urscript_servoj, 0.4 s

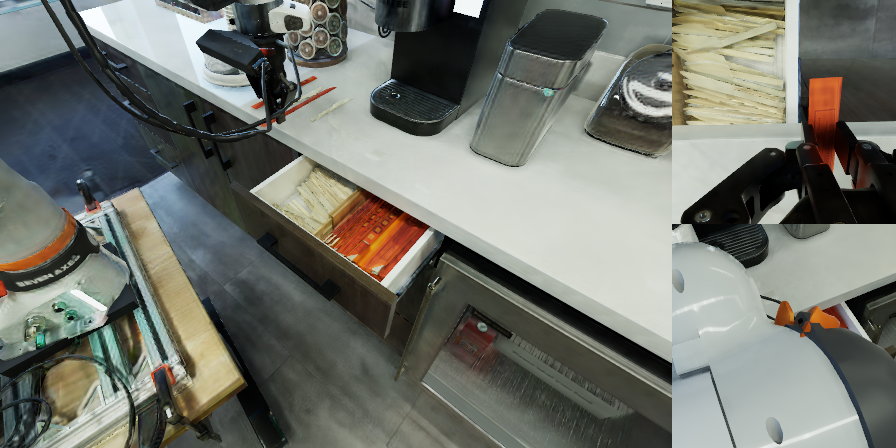R joints 3 -4 4 -142 -1 139 -4, 464 60 66, 0 -2 -100, -19 98 -1, 20. Camera 190 -531 451, 38 53 -76, 80 -60 -2
servoj([0.0548, -0.0671, 0.0742, -2.4716, -0.0106, 2.4192, -0.0693])
rq_move(198)

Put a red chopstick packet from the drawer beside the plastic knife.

servoj([0.1052, 0.1413, 0.1137, -2.2421, -0.0212, 2.4007, 0.0375])
rq_move(255)
